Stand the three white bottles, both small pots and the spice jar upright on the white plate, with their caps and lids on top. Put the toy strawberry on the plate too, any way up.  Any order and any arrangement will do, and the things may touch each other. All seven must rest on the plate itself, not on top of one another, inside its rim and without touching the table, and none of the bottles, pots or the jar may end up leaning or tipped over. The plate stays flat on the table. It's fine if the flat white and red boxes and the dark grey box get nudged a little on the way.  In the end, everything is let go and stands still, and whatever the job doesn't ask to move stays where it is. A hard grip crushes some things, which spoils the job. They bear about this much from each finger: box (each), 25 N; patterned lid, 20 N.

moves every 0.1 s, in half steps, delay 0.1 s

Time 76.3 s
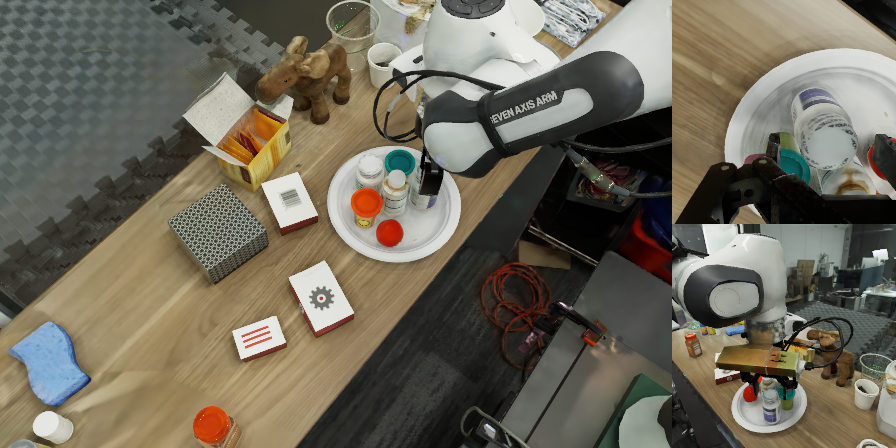C561 R539705386499600500487500401066e604569317

R429410399499522492500
R408424374499528490500
R397450359497534488500
R395470357497538486500
R395486361495542486500
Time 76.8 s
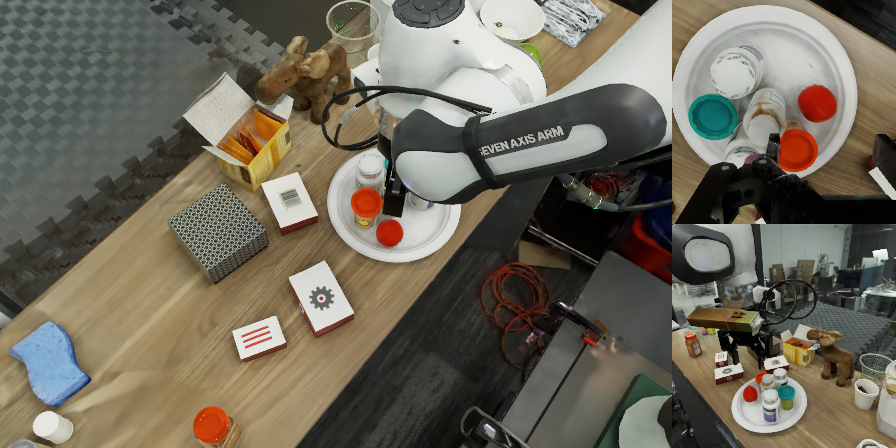C561 R524693367501600499477500403066e604566306

R395494367495544484500
R393502370493546483500
R388508372493548483500
R386512372493548483500
R386512372493548483500
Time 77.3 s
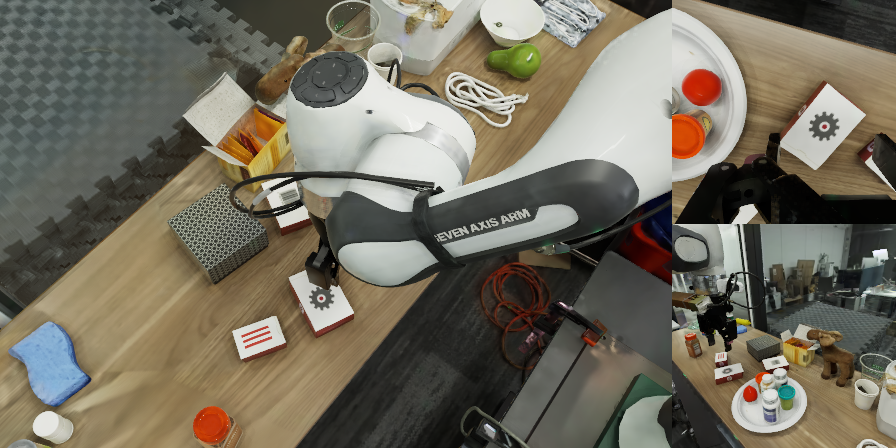C561 R504691339506600495455498411066e598567304

R385512370493546483500
R385512370493546483500
R385512368493542483500
R385514366493542483500
R387514368493538485500
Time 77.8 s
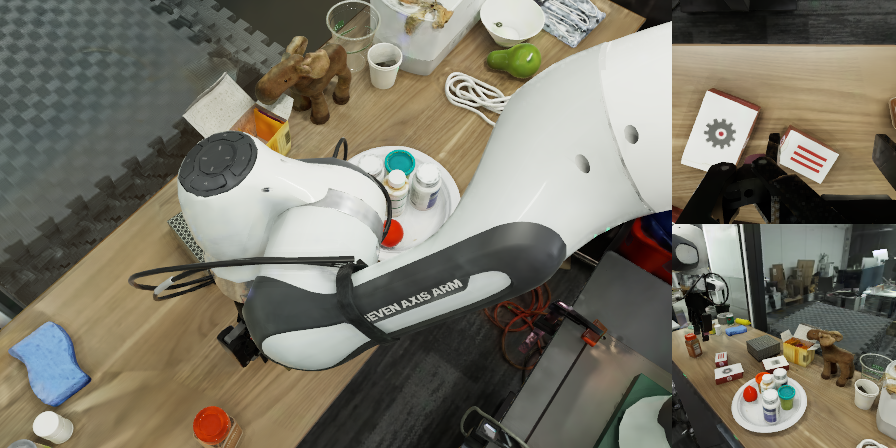C561 R485692313509599489434497424066e585573305

R388516372493534485500
R405514395495528488500
R419514416497522488500
R447512452499516488500
R469510482501512490500
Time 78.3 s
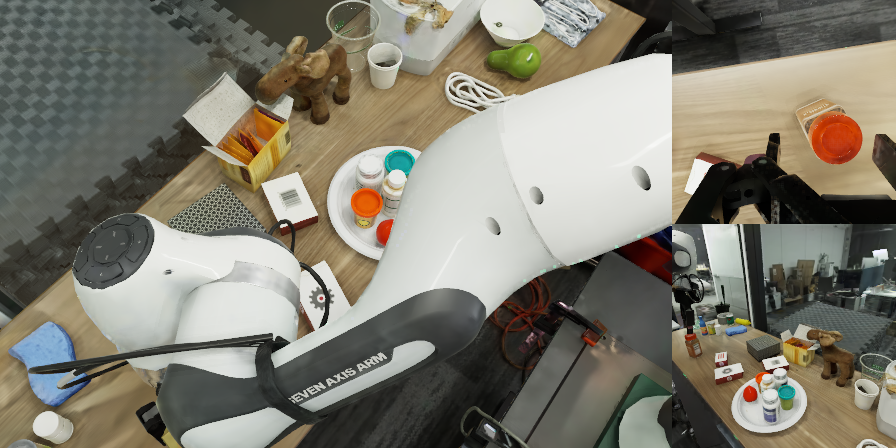C561 R468693290509598483425496435066e573580304

R484510501503510490500
R493508508503508490500
R497506508505508490500
R499506508505508490500
R497506508504506494500
